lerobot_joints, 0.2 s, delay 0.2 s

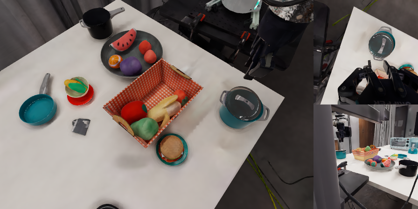R joints 0 1 19 -144 3 146 90, 439 161 191, 0 4 -100, 96 29 1, 40. Camera 811 119 550, -37 -26 -89, -56 83 0
{"j1.pos": 0.0, "j2.pos": 1.2, "j3.pos": 19.4, "j4.pos": -143.8, "j5.pos": 2.7, "j6.pos": 145.9, "j7.pos": 90.3, "grip.pos": 45}

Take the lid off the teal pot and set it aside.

{"j1.pos": 2.5, "j2.pos": 8.9, "j3.pos": 19.1, "j4.pos": -138.2, "j5.pos": -4.1, "j6.pos": 147.0, "j7.pos": 108.2, "grip.pos": 45}
